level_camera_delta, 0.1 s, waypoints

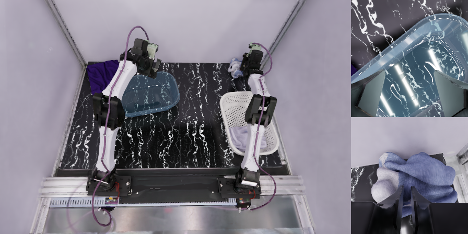R 455 867 845, 14 42 90, 99 0 -16, 12. L -114 806 699, 24 78 57, 92 0 -39, 80. Camera 958, 3 88 47, 100 -4 0

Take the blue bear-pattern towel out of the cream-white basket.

R502500504503500500488 L500507500498499500500
